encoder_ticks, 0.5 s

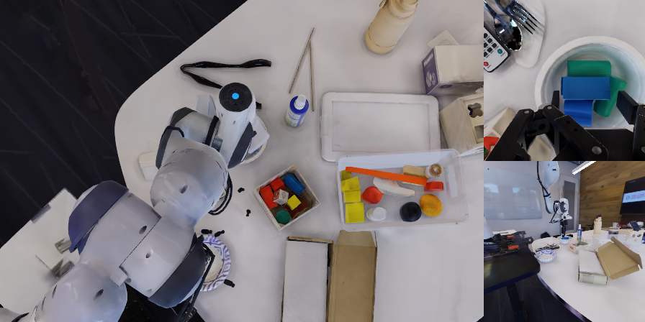R joints 2 54 13 -102 -23 151 74, 602 169 81, -2 0 -100, 70 71 -2, 72. Camera 404 -88 1428, 12 14 -98, 76 -64 0
2073,2658,2192,891,1785,3767,2891,72

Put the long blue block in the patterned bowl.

2083,2692,2177,909,1775,3800,2897,72
